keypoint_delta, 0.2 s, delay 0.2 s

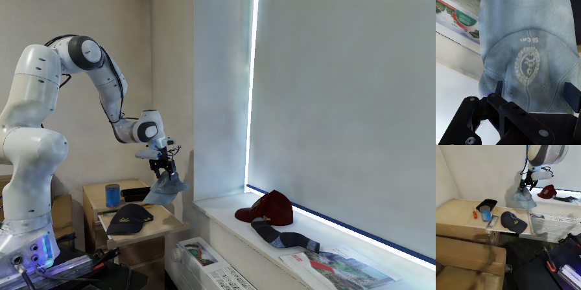R -255 320 1262, 15 97 20, -86 3 51, 79. Camera 516, 0 11 99, 100 -2 0

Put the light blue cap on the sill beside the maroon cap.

R569505480469499514549494490
